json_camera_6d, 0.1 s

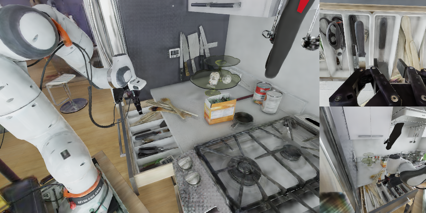R -120 26 943, 21 79 58, -30 -52 80, 42. Camera 590, -10 -82 -57
{"arm": {"position": [-0.120, 0.026, 0.943], "rotation": [-0.930, 0.343, -0.129, -0.301, -0.515, 0.803], "gripper": 0.042}}

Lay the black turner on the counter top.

{"arm": {"position": [-0.124, 0.074, 0.991], "rotation": [-0.940, 0.319, -0.117, -0.278, -0.525, 0.804], "gripper": 0.042}}
